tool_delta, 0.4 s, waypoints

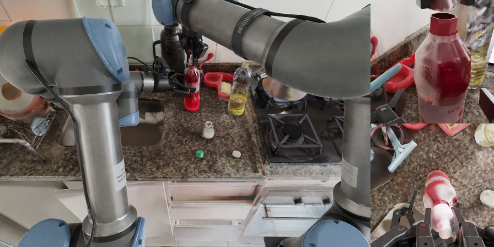R 21 508 740, 0 100 0, 64 0 -77, 28. L 16 616 737, 86 34 37, 39 0 -92, 87. Camera 758, -1 76 65, 100 1 0

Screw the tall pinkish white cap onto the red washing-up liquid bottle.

R501500504500500500472 L503499505499499500501
